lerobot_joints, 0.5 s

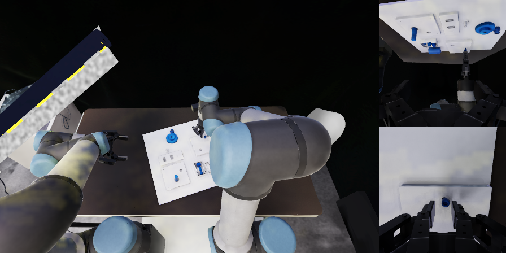R joints -173 -74 118 -134 -90 -11, 477 -52 62, 0 0 -100, 32 -95 0, 24. L joints -159 -95 135 -106 -152 -64, 320 281 201, 14 -90 -42, 99 16 0, 85. Camera -87 9 934, 57 2 -82, 1 -100 -1
{"right_j1.pos": -172.8, "right_j2.pos": -73.7, "right_j3.pos": 118.2, "right_j4.pos": -134.3, "right_j5.pos": -90.0, "right_j6.pos": -11.4, "right_grip.pos": 29, "left_j1.pos": -159.4, "left_j2.pos": -94.6, "left_j3.pos": 134.9, "left_j4.pos": -106.4, "left_j5.pos": -152.5, "left_j6.pos": -63.7, "left_grip.pos": 100}

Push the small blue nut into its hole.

{"right_j1.pos": -173.1, "right_j2.pos": -72.9, "right_j3.pos": 118.2, "right_j4.pos": -135.1, "right_j5.pos": -90.1, "right_j6.pos": -11.7, "right_grip.pos": 29, "left_j1.pos": -159.4, "left_j2.pos": -94.6, "left_j3.pos": 134.9, "left_j4.pos": -106.4, "left_j5.pos": -152.5, "left_j6.pos": -63.7, "left_grip.pos": 100}
